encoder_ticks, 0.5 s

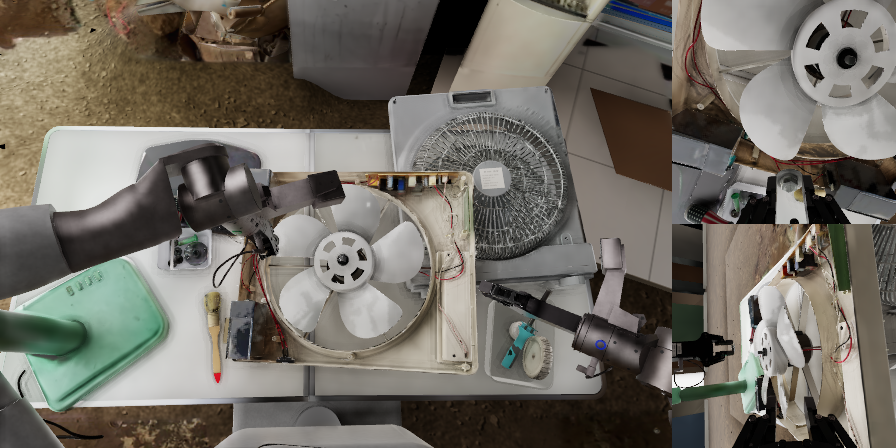R joints -71 53 57 -122 122 55 9, 277 -274 233, 47 76 -45, -8 -47 -88, 26. L joints -107 37 110 -109 -87 68 -12, 373 85 200, 4 -14 -99, -95 -31 1, 23. Camera 158 3 979, 30 -4 -95, -1 -100 4
1238,2650,2692,659,3440,2677,2148,26,836,2464,3298,811,1055,2822,1909,23

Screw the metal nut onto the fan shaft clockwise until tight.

1238,2650,2692,659,3440,2677,2148,25,743,2261,3366,886,606,2759,2205,0
